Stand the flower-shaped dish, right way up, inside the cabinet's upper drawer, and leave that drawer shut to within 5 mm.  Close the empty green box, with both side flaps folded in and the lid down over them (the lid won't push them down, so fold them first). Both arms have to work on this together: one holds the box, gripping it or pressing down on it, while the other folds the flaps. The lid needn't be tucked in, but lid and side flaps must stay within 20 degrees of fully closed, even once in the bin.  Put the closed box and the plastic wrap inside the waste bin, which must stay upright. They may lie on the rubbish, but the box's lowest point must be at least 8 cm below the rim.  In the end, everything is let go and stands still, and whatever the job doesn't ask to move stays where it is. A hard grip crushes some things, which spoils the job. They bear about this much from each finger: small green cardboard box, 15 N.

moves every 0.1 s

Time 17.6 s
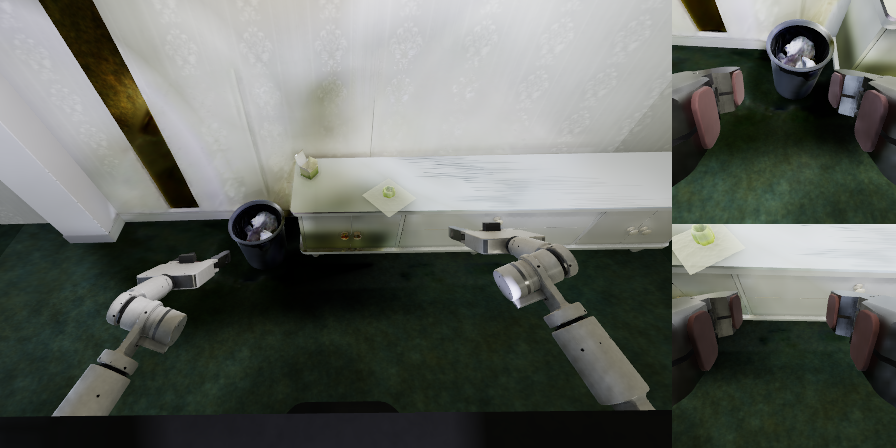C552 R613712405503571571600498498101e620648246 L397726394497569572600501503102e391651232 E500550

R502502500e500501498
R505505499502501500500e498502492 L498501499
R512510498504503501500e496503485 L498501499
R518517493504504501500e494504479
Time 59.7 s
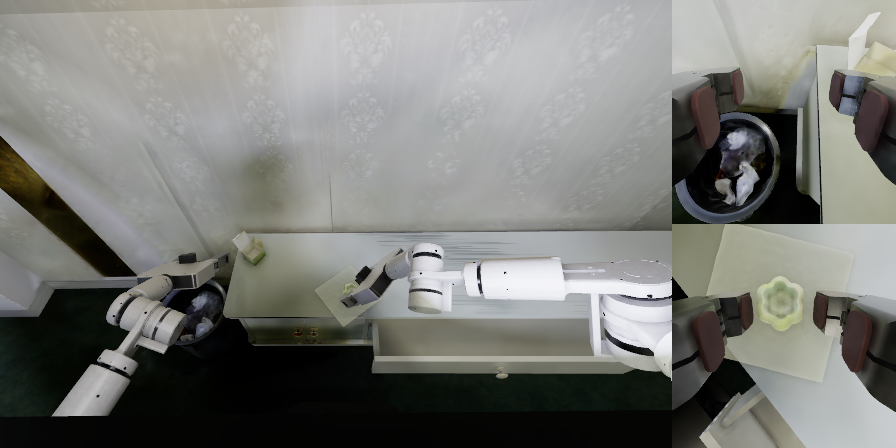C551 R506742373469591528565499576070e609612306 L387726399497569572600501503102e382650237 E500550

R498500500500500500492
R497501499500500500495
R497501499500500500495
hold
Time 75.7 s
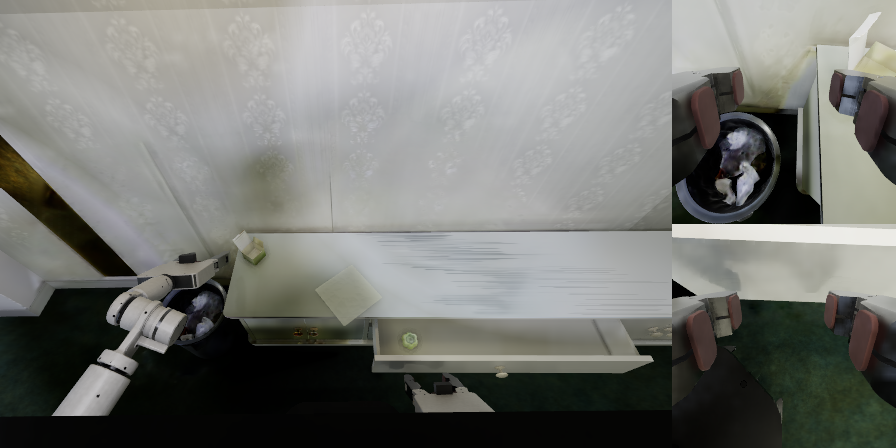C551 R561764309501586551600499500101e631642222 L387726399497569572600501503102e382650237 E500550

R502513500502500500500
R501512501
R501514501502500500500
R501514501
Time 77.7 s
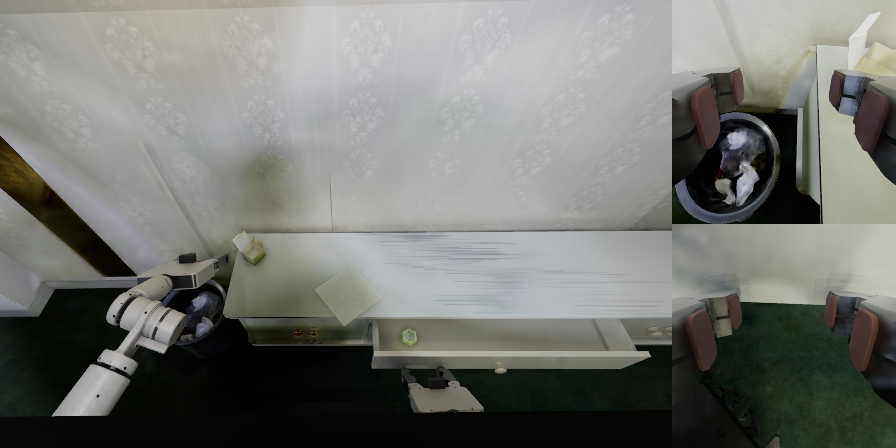C551 R562779319502582557600499499101e625645228 L387726399497569572600501503102e382650237 E500550

R499500514
R500499515
R500499514
R500500514
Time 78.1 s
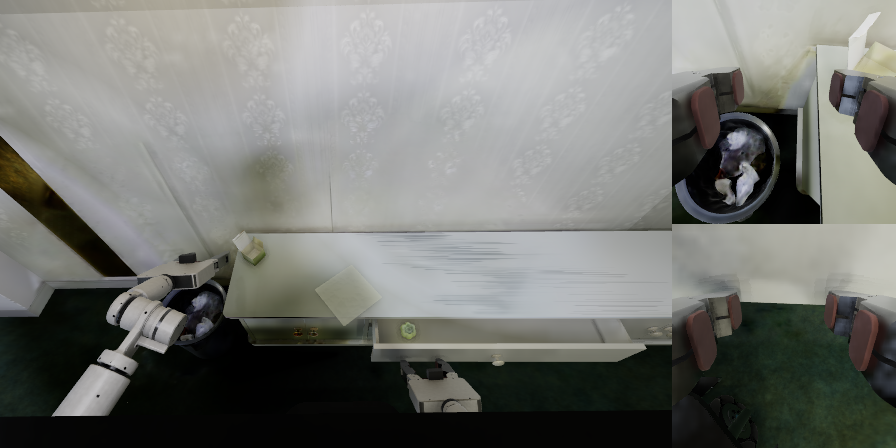C551 R562779325502582557600499499101e624645232 L387726399497569572600501503102e382650237 E500550

R500500515
R500499515
R500499514
R500500514
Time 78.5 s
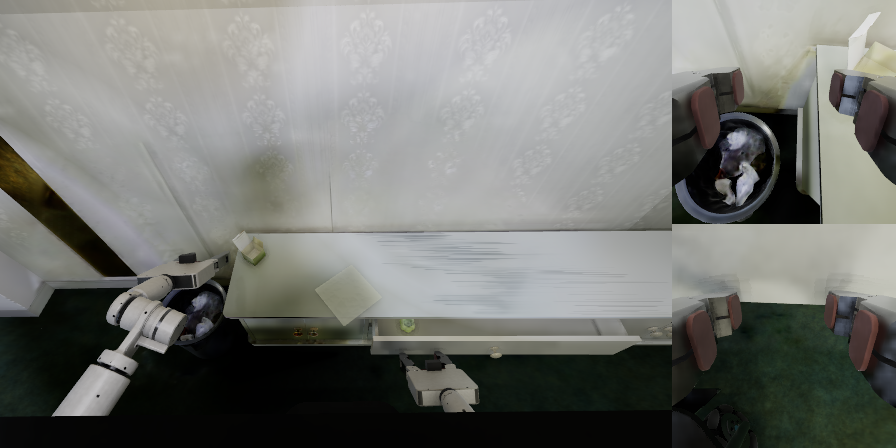C551 R562779331502582557600499499101e623645235 L387726399497569572600501503102e382650237 E500550

R499500514
R499499515
R500499514
R500500515
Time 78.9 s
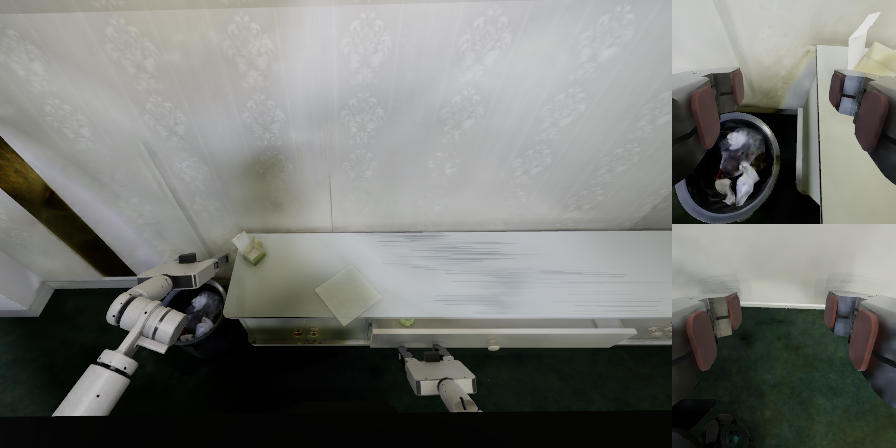C551 R562779337502582557600499499101e622646238 L387726399497569572600501503102e382650237 E500550

R500500515
R500499515
R499499513
R500499513
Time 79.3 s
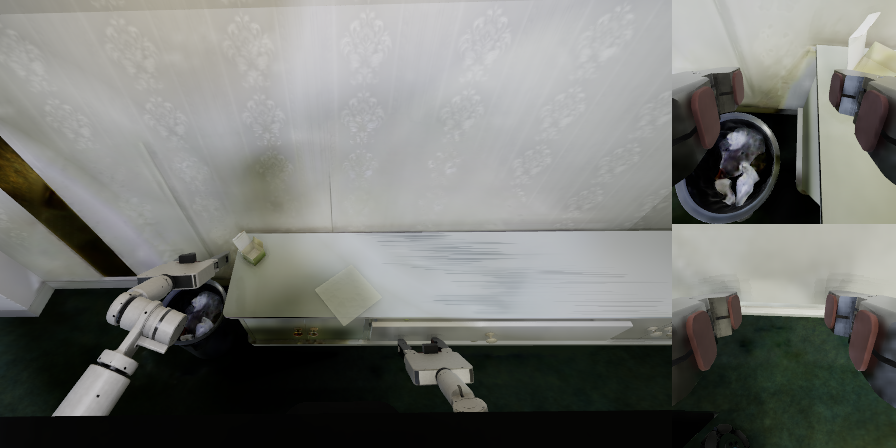C551 R562779342502582556600499499101e621646242 L387726399497569572600501503102e382650237 E500550

R500500514
R500500515
R500499515
R500499515
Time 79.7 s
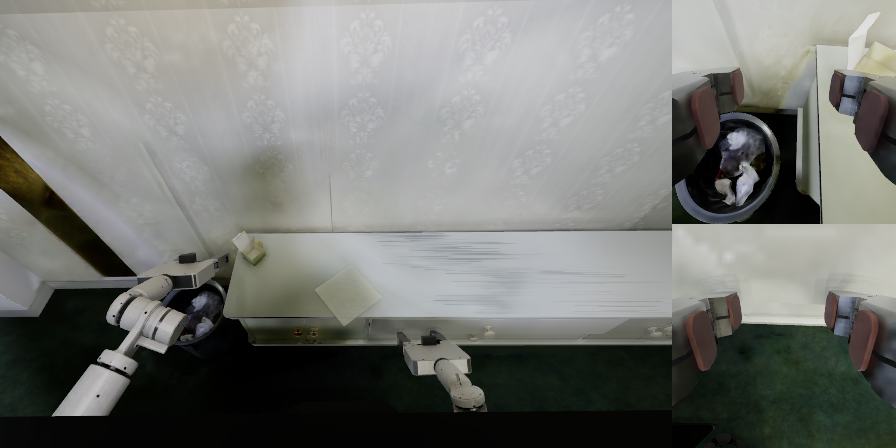C551 R562779348502582556600499499101e619646246 L387726399497569572600501503102e382650237 E500550

R500500515
R499500514
R500499509
R500499506
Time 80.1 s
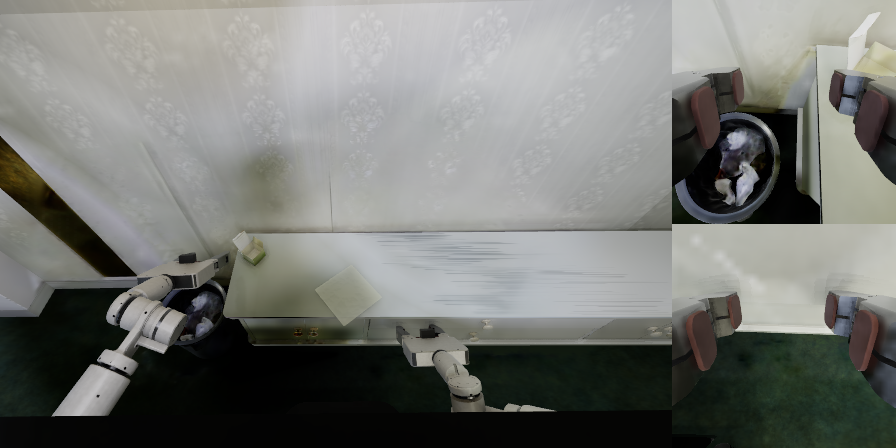C551 R562779353502582557600498499101e618646249 L387726399497569572600501503102e382650237 E500550

R500500504
R499500503
R500500503
R500499504
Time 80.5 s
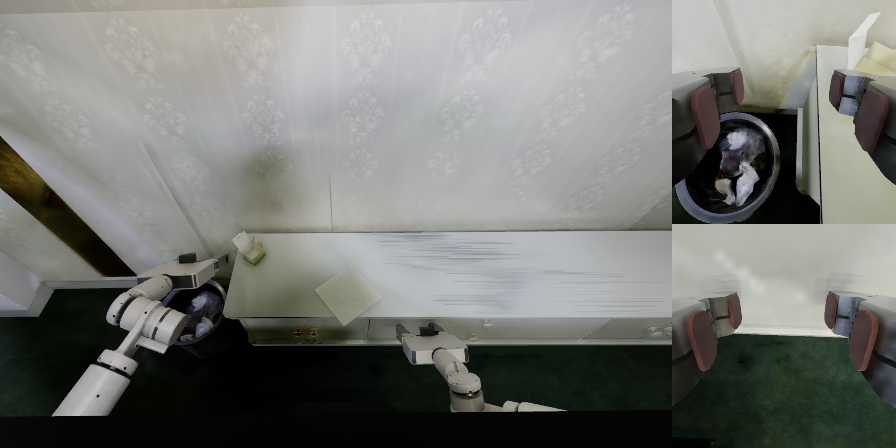C551 R562779354502582557600498499101e618646249 L387726399497569572600501503102e382650237 E500550

R499500504
R500500504
R500500502
R500500500500500500500
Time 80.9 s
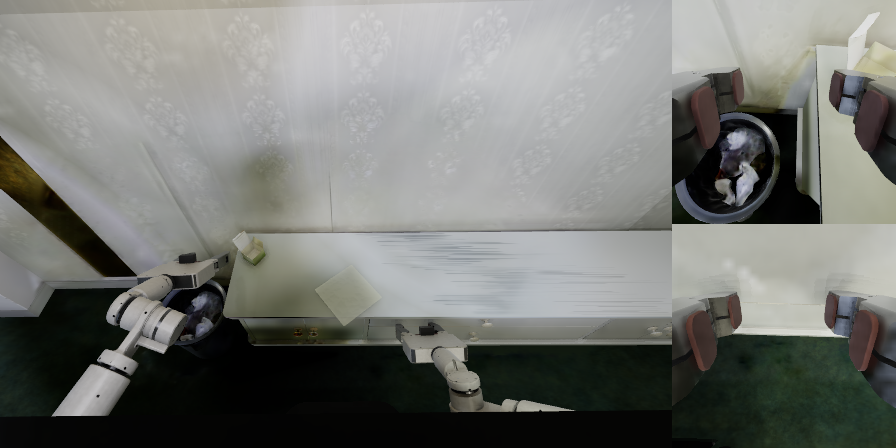C551 R562779355502583556600499499101e617646250 L387726399497569572600501503102e382650237 E500550

R500500500
R499501502
R499500502
R499498495
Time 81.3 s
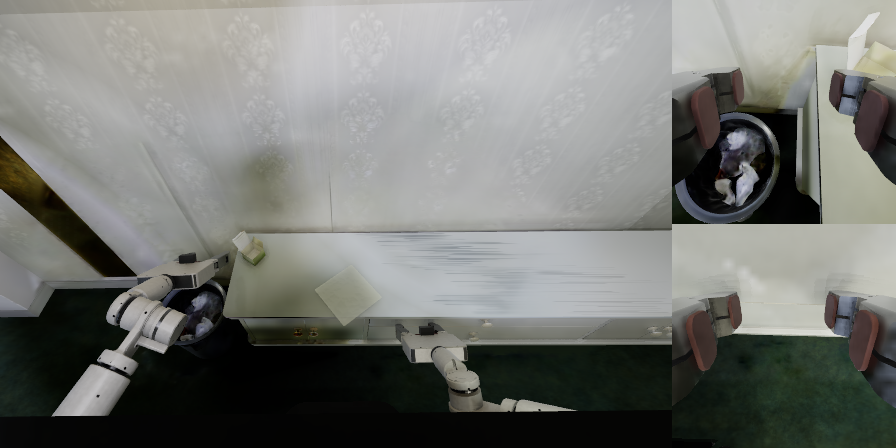C551 R562779355502583556600499499101e617646250 L387726399497569572600501503102e382650237 E500550

R499496489
R499495486
R499495486
R499497489
